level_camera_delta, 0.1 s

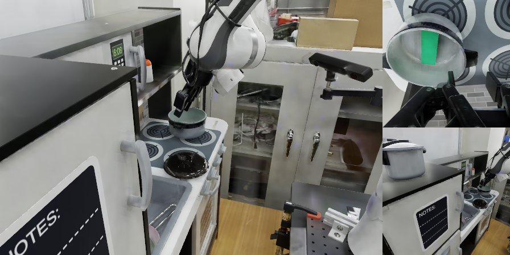R -27 359 808, -36 91 21, -45 3 -89, 45. Camera 464, 0 46 89, 100 0 0

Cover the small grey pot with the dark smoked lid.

R508513415497491496501
